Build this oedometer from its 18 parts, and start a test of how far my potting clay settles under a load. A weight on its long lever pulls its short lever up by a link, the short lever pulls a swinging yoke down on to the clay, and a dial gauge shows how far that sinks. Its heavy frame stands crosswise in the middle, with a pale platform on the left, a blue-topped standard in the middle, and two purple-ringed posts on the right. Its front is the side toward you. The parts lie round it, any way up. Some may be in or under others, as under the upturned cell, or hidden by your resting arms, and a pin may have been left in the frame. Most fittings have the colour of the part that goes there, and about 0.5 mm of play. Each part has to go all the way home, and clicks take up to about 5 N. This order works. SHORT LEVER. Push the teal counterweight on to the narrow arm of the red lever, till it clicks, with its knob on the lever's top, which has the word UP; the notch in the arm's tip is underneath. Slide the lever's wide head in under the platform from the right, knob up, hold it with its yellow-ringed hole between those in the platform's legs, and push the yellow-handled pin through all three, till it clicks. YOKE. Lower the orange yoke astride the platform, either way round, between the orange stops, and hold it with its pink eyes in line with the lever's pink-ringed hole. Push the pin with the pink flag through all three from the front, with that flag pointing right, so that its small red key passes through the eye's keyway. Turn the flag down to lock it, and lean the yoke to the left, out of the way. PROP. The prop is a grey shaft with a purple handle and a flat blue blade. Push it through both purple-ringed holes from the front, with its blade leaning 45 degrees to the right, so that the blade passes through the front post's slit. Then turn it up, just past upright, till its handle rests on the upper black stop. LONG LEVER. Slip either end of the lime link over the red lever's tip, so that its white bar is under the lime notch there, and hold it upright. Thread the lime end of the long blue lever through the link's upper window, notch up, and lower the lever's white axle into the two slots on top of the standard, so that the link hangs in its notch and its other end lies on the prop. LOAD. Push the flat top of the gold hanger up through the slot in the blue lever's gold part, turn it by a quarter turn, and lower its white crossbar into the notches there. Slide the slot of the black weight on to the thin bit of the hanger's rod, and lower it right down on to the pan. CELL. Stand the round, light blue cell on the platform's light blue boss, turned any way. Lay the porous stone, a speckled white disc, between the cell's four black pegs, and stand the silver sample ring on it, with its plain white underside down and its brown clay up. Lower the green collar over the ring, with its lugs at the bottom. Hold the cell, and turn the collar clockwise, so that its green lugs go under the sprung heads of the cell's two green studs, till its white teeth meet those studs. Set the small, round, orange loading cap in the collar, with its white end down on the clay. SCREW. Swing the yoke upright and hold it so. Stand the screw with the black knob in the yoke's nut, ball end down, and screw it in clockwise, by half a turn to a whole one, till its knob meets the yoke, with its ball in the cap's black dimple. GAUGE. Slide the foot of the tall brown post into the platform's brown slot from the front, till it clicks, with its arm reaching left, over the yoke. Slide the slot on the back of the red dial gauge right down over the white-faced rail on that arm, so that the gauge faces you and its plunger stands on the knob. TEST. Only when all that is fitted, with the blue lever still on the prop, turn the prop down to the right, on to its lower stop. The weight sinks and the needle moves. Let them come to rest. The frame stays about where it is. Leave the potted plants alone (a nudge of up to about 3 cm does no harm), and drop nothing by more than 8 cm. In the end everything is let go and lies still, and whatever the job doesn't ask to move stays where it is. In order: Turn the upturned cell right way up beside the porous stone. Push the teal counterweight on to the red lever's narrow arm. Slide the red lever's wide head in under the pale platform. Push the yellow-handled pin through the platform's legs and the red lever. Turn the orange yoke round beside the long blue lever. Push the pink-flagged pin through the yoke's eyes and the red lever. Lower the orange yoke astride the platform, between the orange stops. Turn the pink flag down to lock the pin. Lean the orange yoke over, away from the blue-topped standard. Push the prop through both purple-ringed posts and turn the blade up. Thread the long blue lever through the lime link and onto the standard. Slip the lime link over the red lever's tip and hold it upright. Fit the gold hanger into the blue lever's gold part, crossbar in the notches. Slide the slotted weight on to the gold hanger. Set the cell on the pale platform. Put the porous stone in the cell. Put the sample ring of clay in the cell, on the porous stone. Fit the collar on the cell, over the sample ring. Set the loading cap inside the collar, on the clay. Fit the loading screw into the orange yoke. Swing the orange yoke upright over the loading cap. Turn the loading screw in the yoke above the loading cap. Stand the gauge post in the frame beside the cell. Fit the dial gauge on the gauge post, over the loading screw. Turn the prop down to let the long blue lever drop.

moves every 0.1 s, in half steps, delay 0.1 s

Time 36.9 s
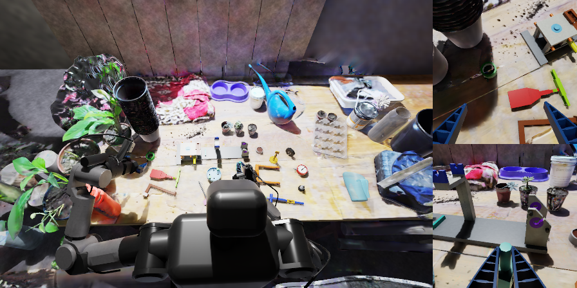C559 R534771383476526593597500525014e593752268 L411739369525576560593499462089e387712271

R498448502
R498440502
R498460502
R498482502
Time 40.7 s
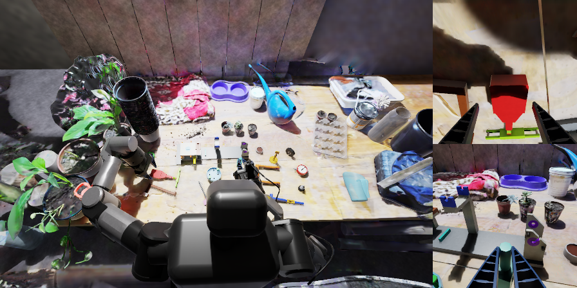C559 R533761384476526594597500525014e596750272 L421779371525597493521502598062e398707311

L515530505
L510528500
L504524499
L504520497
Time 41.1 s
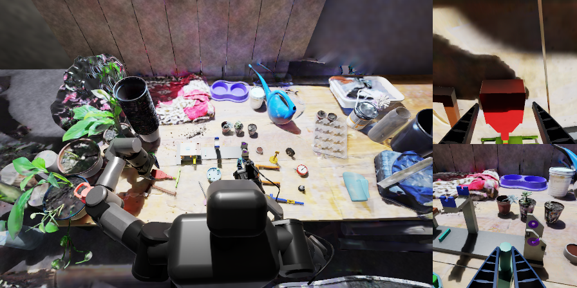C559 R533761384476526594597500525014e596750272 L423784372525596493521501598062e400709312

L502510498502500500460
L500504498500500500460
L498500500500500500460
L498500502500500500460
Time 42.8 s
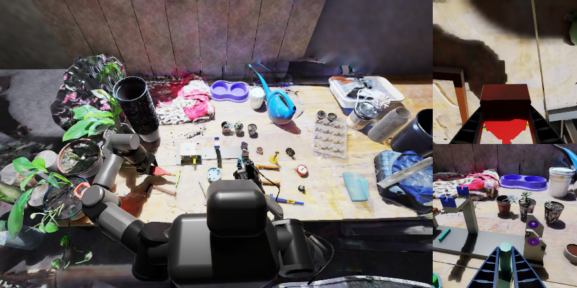C559 R533761384476526594597500525014e597750273 L424775371526596493521501598046e397704310

R492502489481500516490 L495456505521512494490
R486506478463502531490 L489414508543526490490
R482494479462502536490 L516416509551528491490
R482496479462502536490 L554440504549528491490
R484496481462502536490 L583464499547532491490
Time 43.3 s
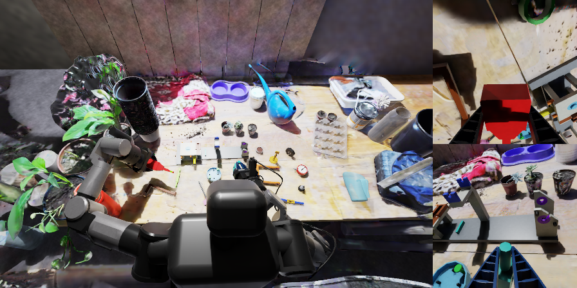C559 R530763379469544585594527520014e599749278 L427761374533593517537471588046e390699299

R486498480459502534490 L593478499549530491490
R487496482459502534490 L601484496549530489490
R487496482462504536490 L599484496547530491490e495536460
R488500482462504536490 L601482498547530491490e501554471
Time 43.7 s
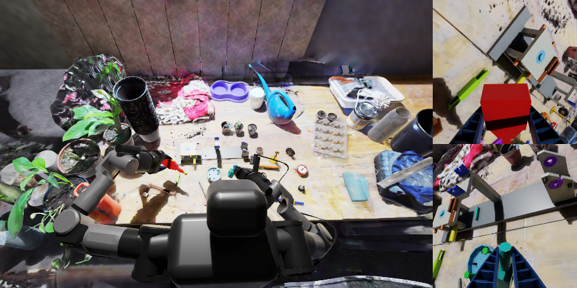C559 R526763373456558569583555506014e602746286 L447755375546579541551439561046e386699288

R488504480459504534490 L606480499548532487490
R488504482458504534490 L604480499548530487490
R486502480458504536490 L604480501548528487490
R488504482460504536490 L606482499549530489490
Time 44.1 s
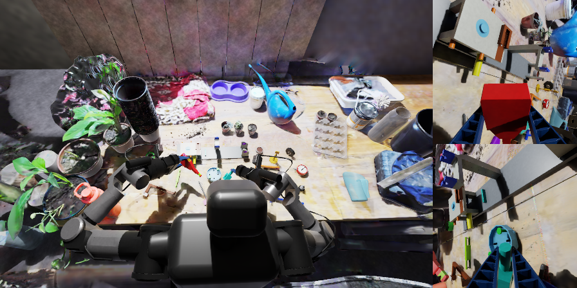C559 R523764368441563550565574484014e604744288 L469750375562557554555419522046e388711284

R488504480458504536490 L606482499547530489490
R488506480456504537490 L608478498546530487490
R486506478458504536490 L606476501548530487490
R492504487475504521490 L559488501527516491490
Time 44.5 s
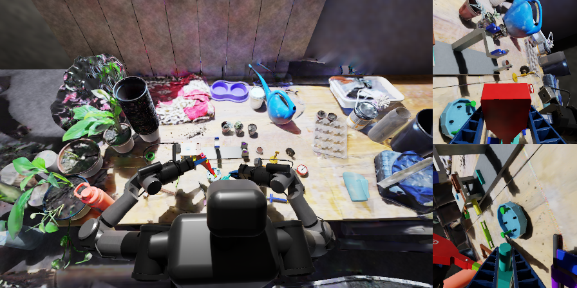C559 R520764363425558532544580459014e604744289 L491746375578531554549416477046e395726285

R500504498493502505490 L517498503503502495490
L499500504
hold
hold
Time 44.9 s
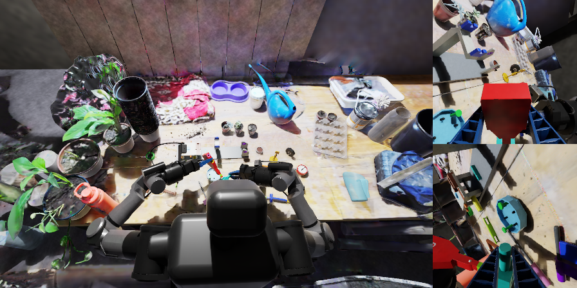C559 R519765363423556530540579454014e603744288 L496745375581526553546416470046e398731287

hold
hold
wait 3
R497496505
R494490511502498500490
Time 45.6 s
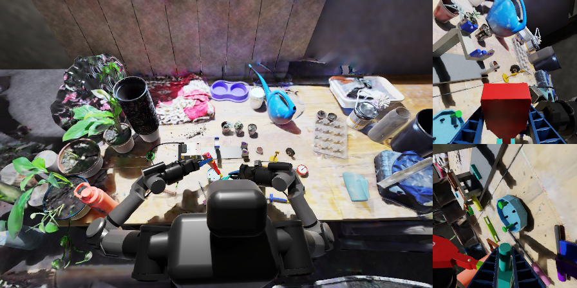C559 R519764363422556529539579453014e603745288 L495745375581526553546416470046e398731287

R491486516
R488486514
R486486513
R486486515
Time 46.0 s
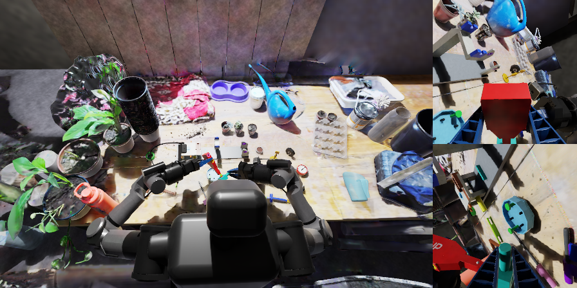C559 R517762365422556529539579454014e602744292 L495745375581526553546416470046e398731287

R486488513
R486488511
R491492506
R496496503
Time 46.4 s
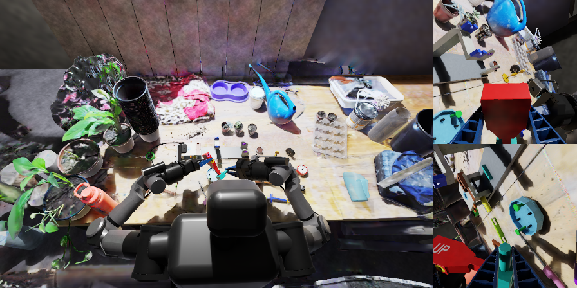C559 R515760367422556529540579454014e601744295 L495745375581526553546416470046e398731287

hold
hold
R496498503
R495496505
R495494507
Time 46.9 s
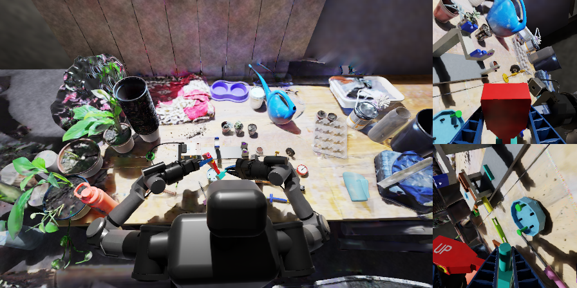C559 R514760368422556529540579454014e601744296 L495745375581526553546416470046e398731287

R495494507
R495496505
R495496505
R493494507
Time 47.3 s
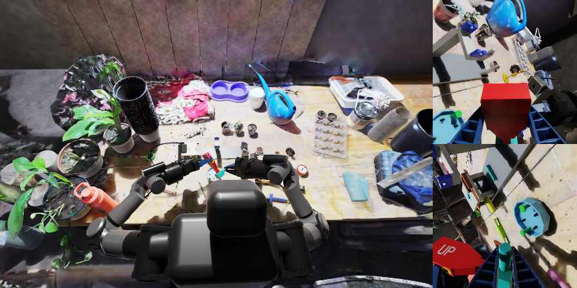C559 R514759369422556529540580454014e600744298 L495745375581526553546416470046e398731287

R494492509
R493492507
R491490508
R489488508 L504500497
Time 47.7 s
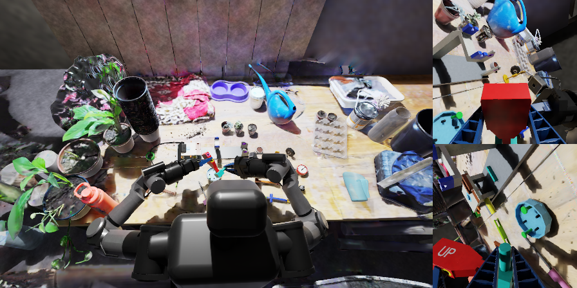C559 R513759370423557529540579454014e600743300 L495745376581526553546416470046e398731287

R487486508 L504500497
R488484510 L503502495
R486482511 L505502493
R485482509 L505504493
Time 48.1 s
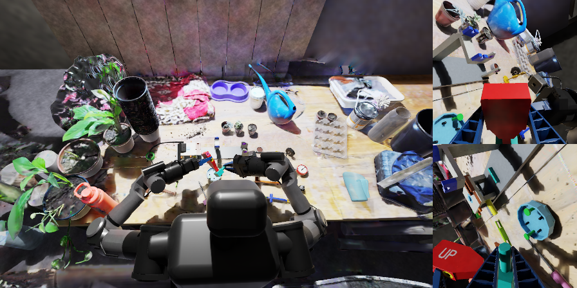C559 R512758371423557529541578453014e599743302 L495744377580525554546417470046e398731287

R485480509 L506504491
R500500500500500500490 L506504489
R500500500 L508506488
L508504488
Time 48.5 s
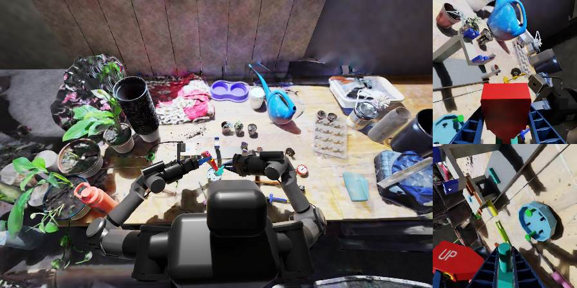C559 R512758372424558528542578453014e598742303 L494744377580525554547417470046e398731287

R498496502 L506504491
R498496502 L506504491
R502498500 L506504491
R505502495 L506502491
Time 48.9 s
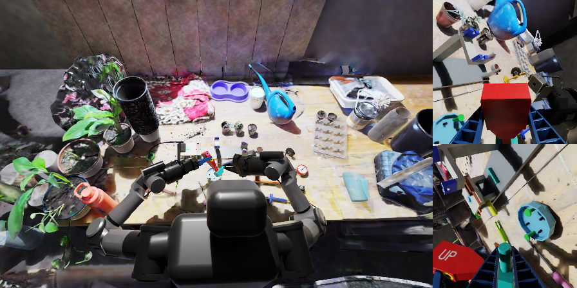C559 R512758372424558528542578453014e599742303 L494745377580525554547417470046e398731287

R505504495 L506502491
R504502497 L505502493
L503500495
L504498497
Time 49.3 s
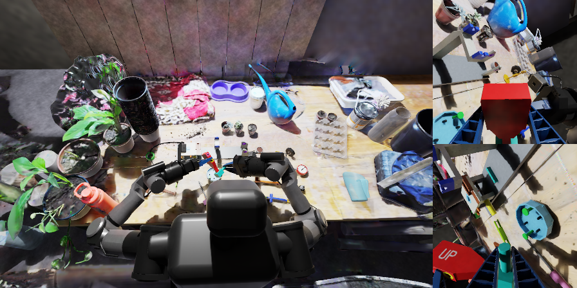C559 R512759371423558528541578453014e599743301 L495745376581526553547417470046e398731287

L504498497
L504498497
L504498497
L504498497
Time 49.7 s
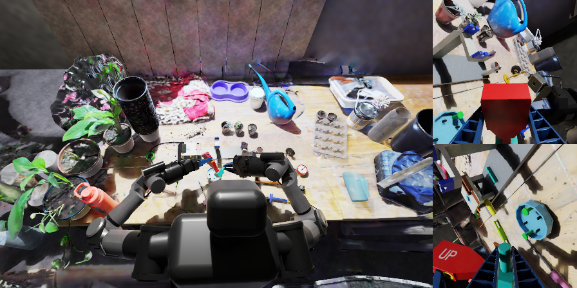C559 R512759371423558528541578453014e599743301 L495745376581526553546417470046e398731287

L504498497
R502496500500510500490 L504498497
R502494498500520500490 L504498497
R500494500502512502490
R498496500
hold
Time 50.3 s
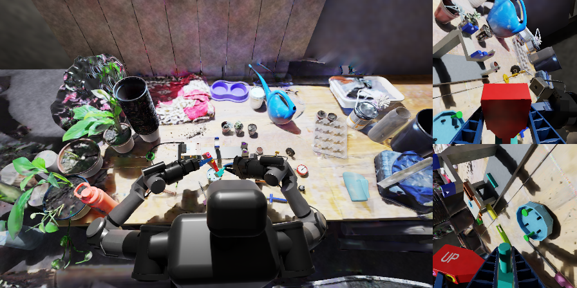C559 R513758370426558535538578450014e599744299 L495745376581526553546416470046e398731287

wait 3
R498496500
R496496503
R496496503
R494494503
R495494505
R495494505
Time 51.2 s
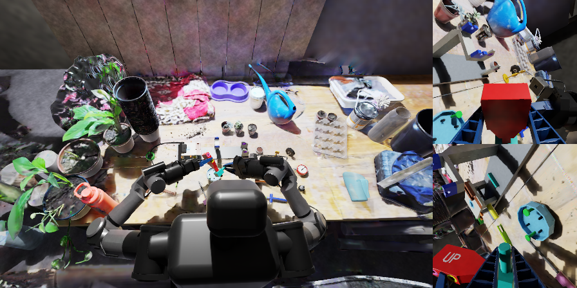C559 R512758371426558535537578450014e599744299 L495745375581526553546416470046e398731287

R493492507
R490490510
R488486512
R486484513
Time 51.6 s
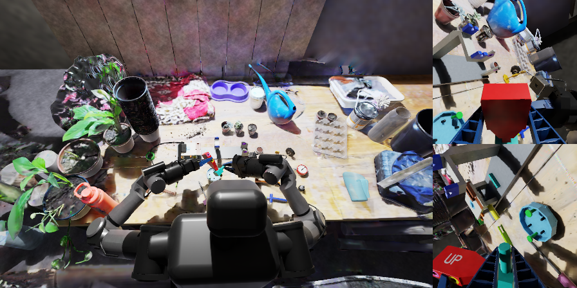C559 R512757372426558534538577449014e598743301 L495745376581526553546417470046e398731287

R486482513 L503502495
R486482511 L505502493
R484480511 L504504491
R482480512 L506504491
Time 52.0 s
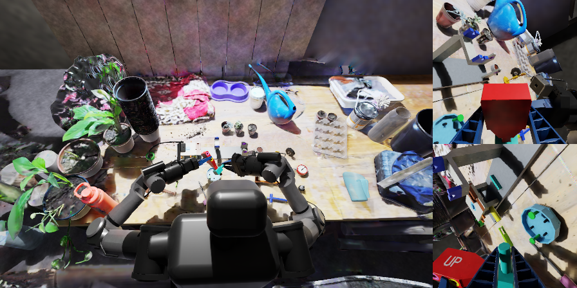C559 R511757373427559534539577449014e598743303 L494744377580525554547417470046e398731287

R485480509 L508506488
R487480506 L510506488
R487480505 L510506486
R487482505 L510506486
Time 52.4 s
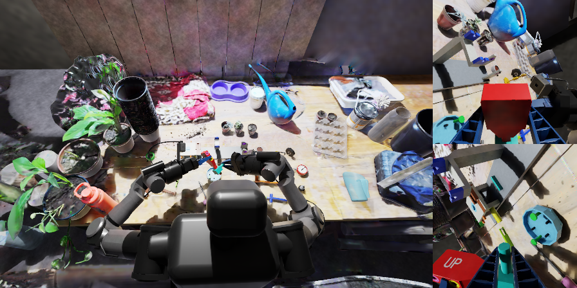C559 R510757374427560534539576448014e597743304 L494744377580525555547417470046e398730287

R487482505 L510506486
R487482505 L510506486
R487482505 L510506486
R487482505 L510506486
R490486502 L510506486
R494490499503500504490 L510506486
R494488499 L510506486
R496492499 L510506488
R500496498 L510506488
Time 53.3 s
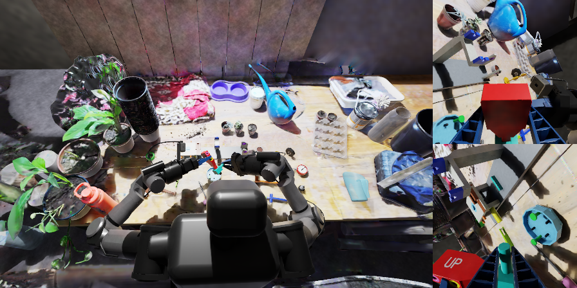C559 R511757374427560534538577448014e597743304 L494744377580525555547417470046e398730287

R498494498 L508506488
R500496498500500500490 L508504490
R504500497 L506502491
L506502491
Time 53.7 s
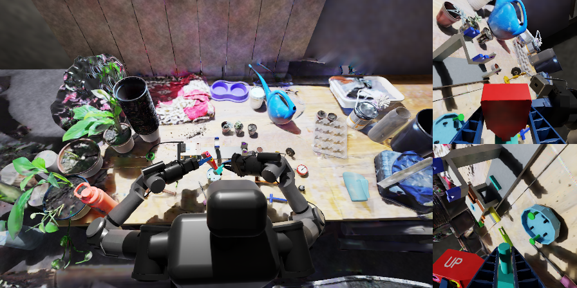C559 R511757373427559534538576448014e598743303 L494745377580526554547417470046e398731287

L505502493
L505500495
L505500495
L505500495
R500496502 L505500495
R498496502 L505500495
R498496502 L505500495
R498496502 L505500495
R500494500502504498490 L505500495
R500492500503508495490 L505500495
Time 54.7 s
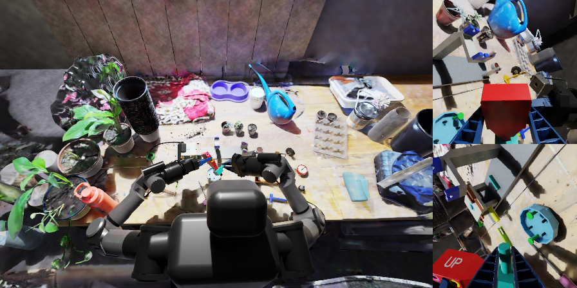C559 R511758373428560534538576448014e598743303 L495745376580526554547417470046e398731287

R498492500504506497490 L505500495
R498496500 L501500496
hold
hold
